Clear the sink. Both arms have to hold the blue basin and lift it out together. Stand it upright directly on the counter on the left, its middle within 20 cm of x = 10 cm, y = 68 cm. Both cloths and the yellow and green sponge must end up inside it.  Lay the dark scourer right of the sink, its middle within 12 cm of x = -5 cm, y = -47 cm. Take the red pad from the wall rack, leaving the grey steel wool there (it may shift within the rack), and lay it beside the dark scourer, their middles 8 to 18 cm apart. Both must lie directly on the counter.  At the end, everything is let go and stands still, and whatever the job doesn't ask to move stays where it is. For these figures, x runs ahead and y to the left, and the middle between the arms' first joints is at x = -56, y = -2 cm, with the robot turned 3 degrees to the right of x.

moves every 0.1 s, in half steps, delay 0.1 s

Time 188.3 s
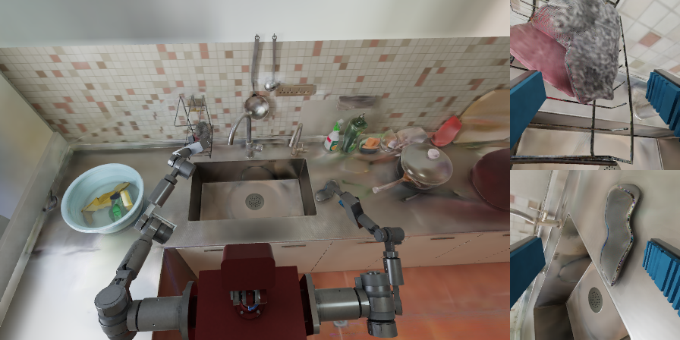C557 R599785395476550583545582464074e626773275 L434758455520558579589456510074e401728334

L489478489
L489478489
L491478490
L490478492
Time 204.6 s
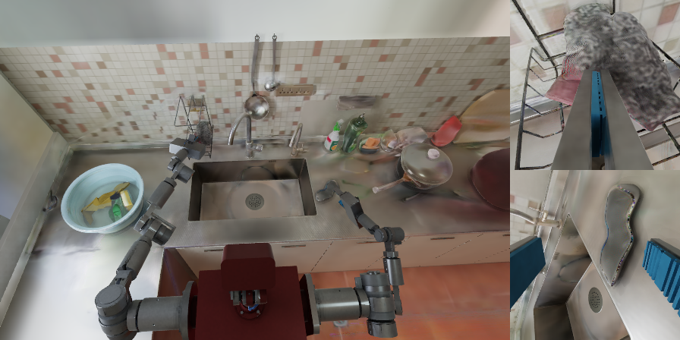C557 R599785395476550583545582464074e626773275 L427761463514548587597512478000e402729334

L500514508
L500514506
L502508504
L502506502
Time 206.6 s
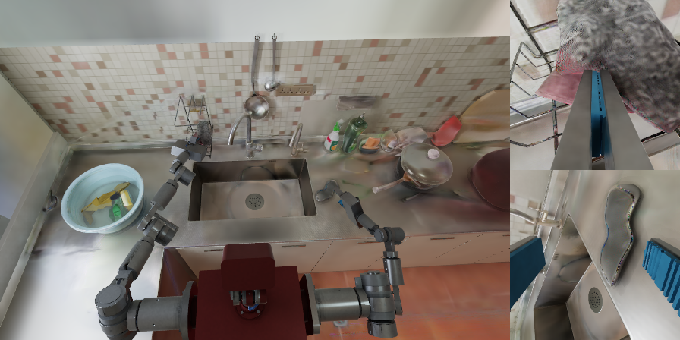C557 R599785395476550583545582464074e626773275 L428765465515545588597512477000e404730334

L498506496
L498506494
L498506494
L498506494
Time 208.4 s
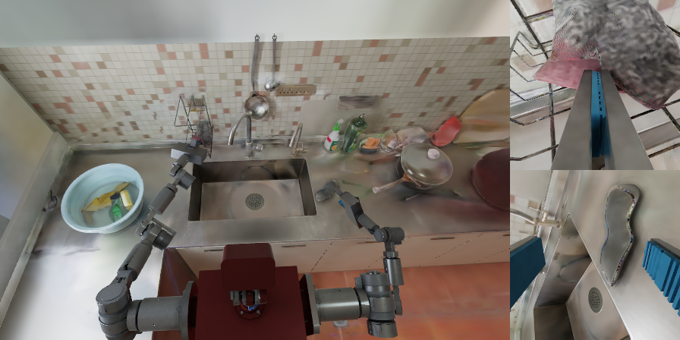C557 R599785395476550583545582464074e626773275 L428767461515546588597512477000e400736331

L498500494
L498500496
L498500496
L500500494
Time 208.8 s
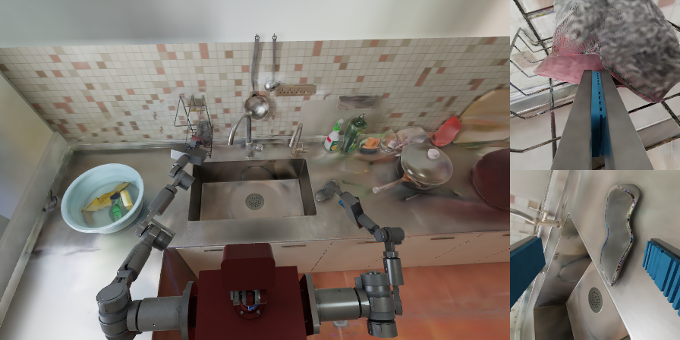C557 R599785395476550583545582464074e626773275 L428767460515546587597512477000e399737331

L498502494
hold
hold
hold
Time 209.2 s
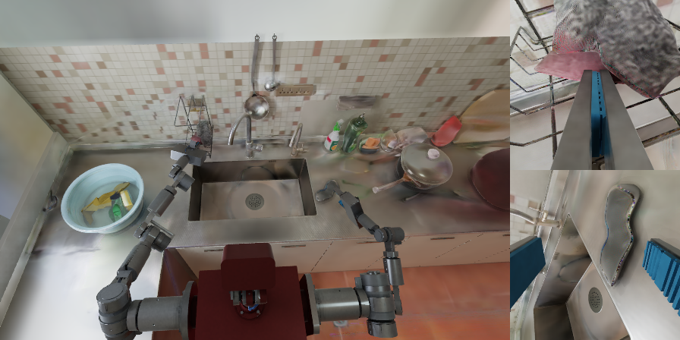C557 R599785395476550583545582464074e626773275 L428767459515546588597512477000e399738330

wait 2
L496498502498490492500
L494494502497482482500
L496494502497482478500
L494494502495480478500
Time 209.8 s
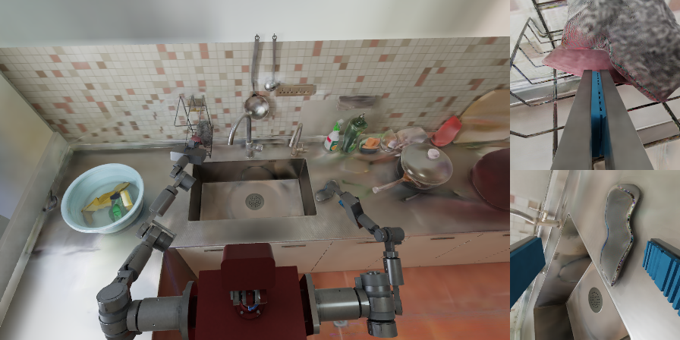C557 R599785395476550583545582464074e626773275 L426767460511546588599500487000e401739330

L496494502495480480500
L496494502497482480500
L494494502497482480500
L494494502497480480500
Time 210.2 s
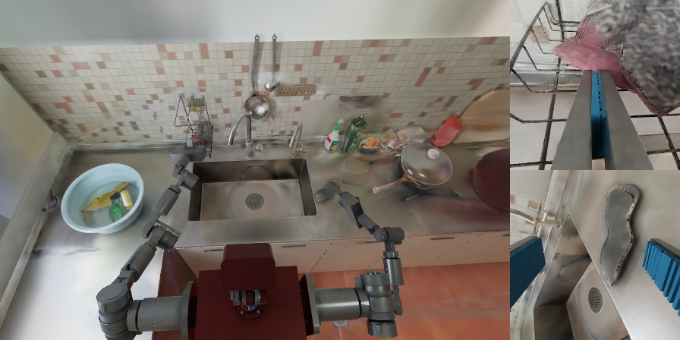C557 R599785395476550583545582464074e626773275 L425767460506549587599484502000e405738331

L498498508499488488500
L501504512
L507500512
L500500500
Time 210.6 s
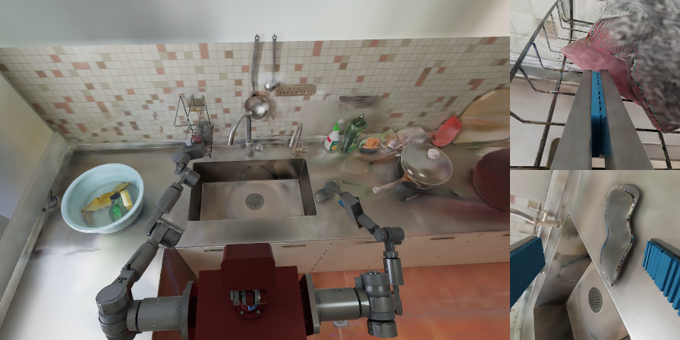C557 R599785395476550583545582464074e626773275 L425767461503550587598480508000e408736332

L500500500
L494504500
L494498496
Le498504498
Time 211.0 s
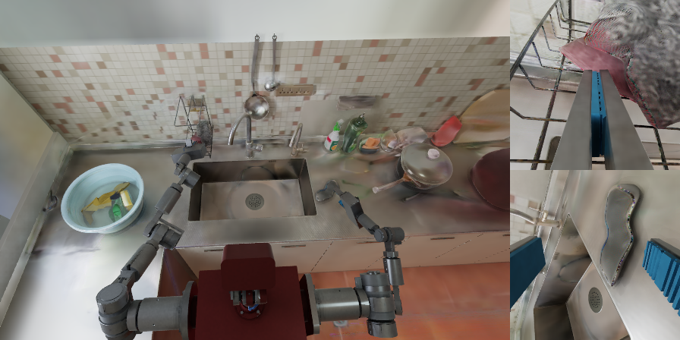C557 R599785395476550583545582464074e626773275 L425766460504549587597478508000e407737331

hold
hold
L496496500
L490494500
L492496506
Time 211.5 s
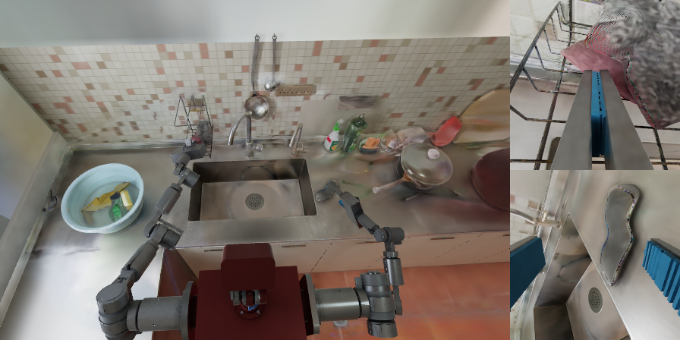C557 R599785395476550583545582464074e626773275 L423766460504549587597479508000e407737331

L494498510
L498502510
L500502508
L502502504
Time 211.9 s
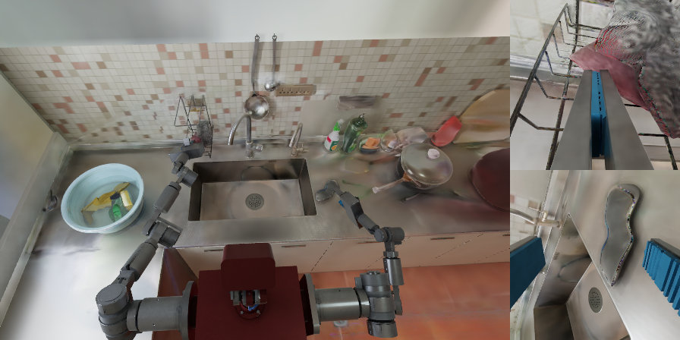C557 R599785395476550583545582464074e626773275 L422766462504549587597479508000e407735332

L502504500
L506504500
L508504502
L510502502e498488504
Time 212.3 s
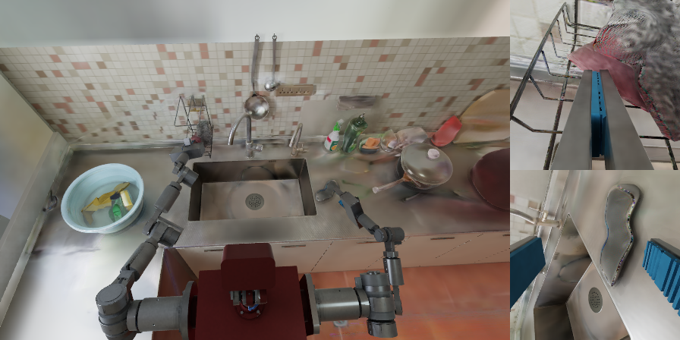C557 R599785395476550583545582464074e626773275 L423767462504549587597479508000e407734332

L510500502e498488506
L510500502
L512498503
L512500501
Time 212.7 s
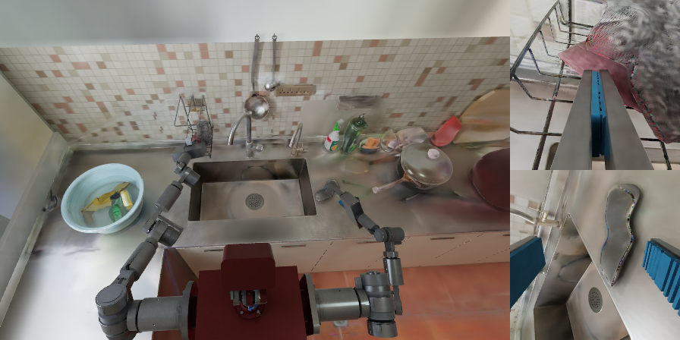C557 R599785395476550583545582464074e626773275 L425767463503549587597479508000e408732333

L512500499
L508498500
L506500500
L508500498
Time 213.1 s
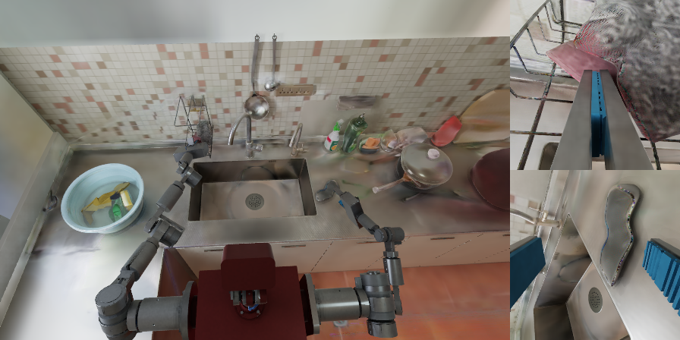C557 R599785395476550583545582464074e626773275 L427767463504549587597478508000e409732333

L508500498
L506500500
L506500500
L506498500e494492504
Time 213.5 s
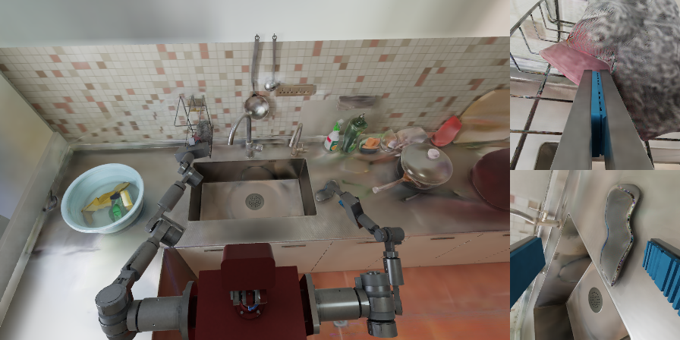C557 R599785395476550583545582464074e626773275 L428767462504549587597479508000e410731333

L506500500e492492504
L504500500
L506500500
L504500500
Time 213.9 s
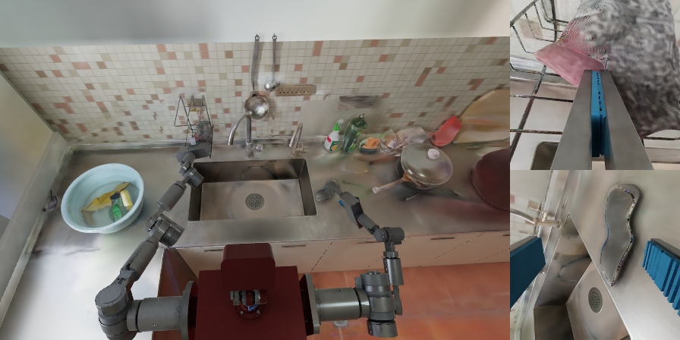C557 R599785395476550583545582464074e626773275 L429767462503549587597479508000e409730333

L506498498
L506500498
L504500500
L506500500
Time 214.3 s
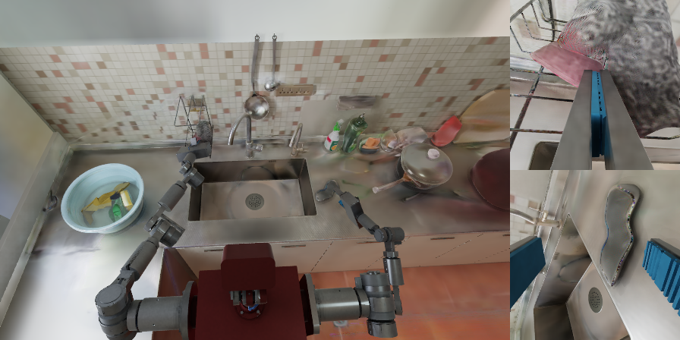C557 R599785395476550583545582464074e626773275 L430767462504549587597479508000e410730333

L506500500
L506500500
L504500500
hold
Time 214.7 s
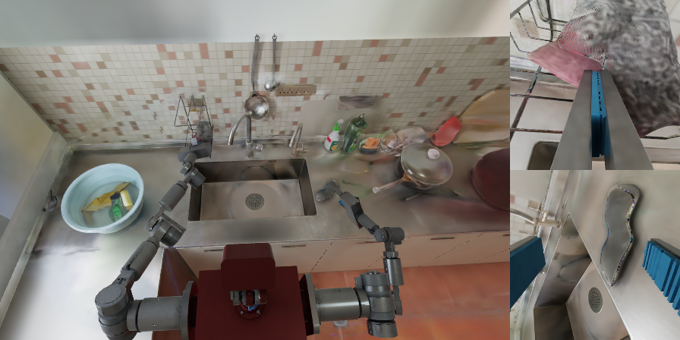C557 R599785395476550583545582464074e626773275 L431767462503549587597479508000e411730334

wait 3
L504500500
L508498502
L506498502
L506498502
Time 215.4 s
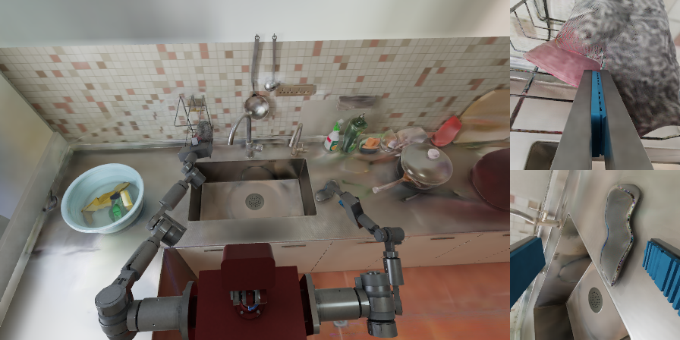C557 R599785395476550583545582464074e626773275 L432767463503549587597479508000e412729334

L506498500
L506498500
L504498502
L506498502
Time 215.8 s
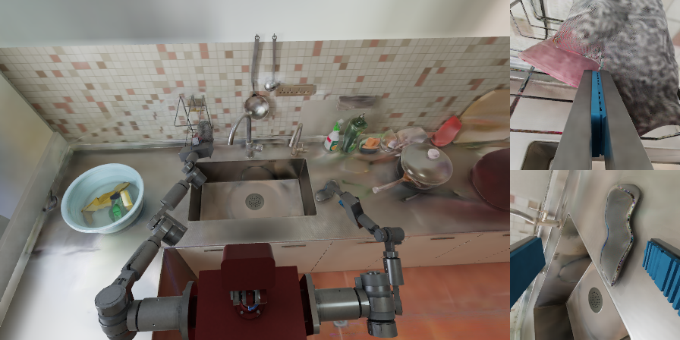C557 R599785395476550583545582464074e626773275 L433767463503549587597479509000e413728334

L506500502
L506498502
L506496500
L506498500
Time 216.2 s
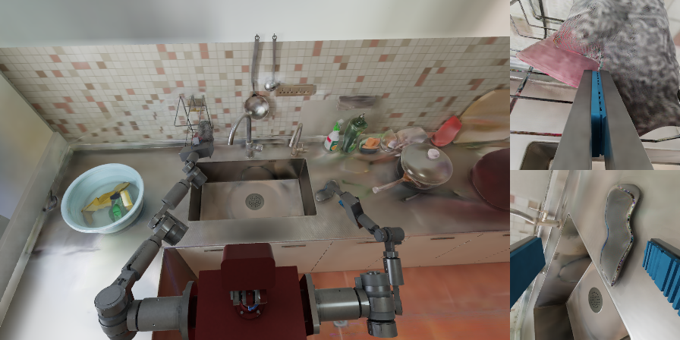C557 R599785395476550583545582464074e626773275 L433767463502549587597479509000e414726334

L504502502e500486504
L506500502e502484504
L508498500
L508500500
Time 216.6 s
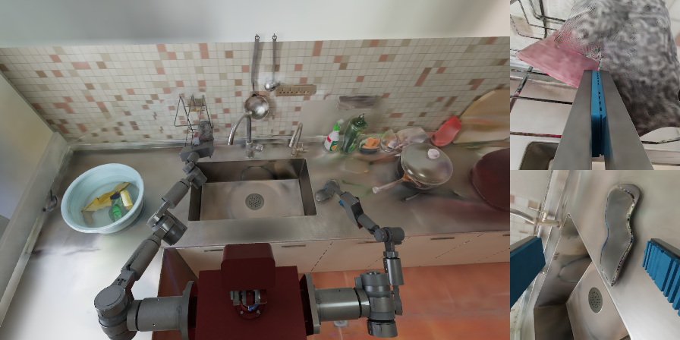C557 R599785395476550583545582464074e626773275 L433767463502550587597479510000e415724335

L508500502
L506500500
L508498500
L504502500
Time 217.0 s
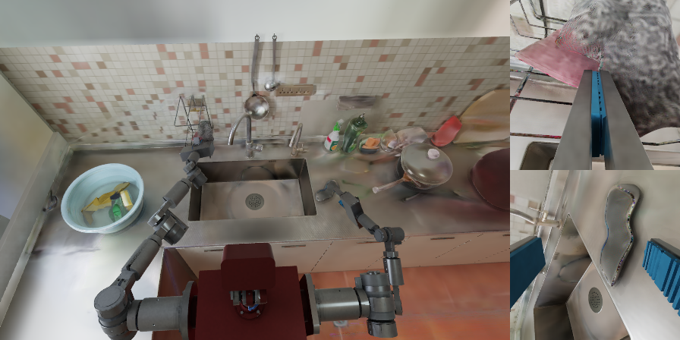C557 R599785395476550583545582464074e626773275 L433767464501550587597480510000e416722335

L506500500
L506500500
L504500498
L504500498
